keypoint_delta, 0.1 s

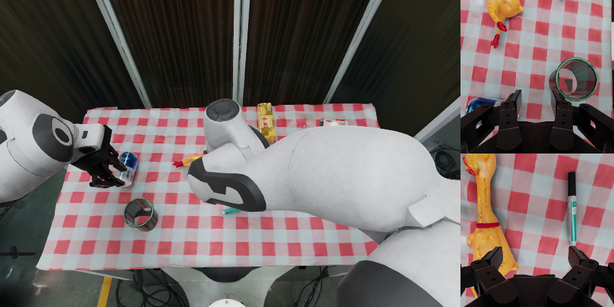R -16 750 335, 0 100 -1, 18 -1 -98, 85. L -318 689 313, 34 94 -2, 9 -6 -99, 40. Camera 867, 0 87 49, 100 0 0

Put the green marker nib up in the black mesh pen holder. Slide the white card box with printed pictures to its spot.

R528502517496499504502499496 L540505499487505494484506502
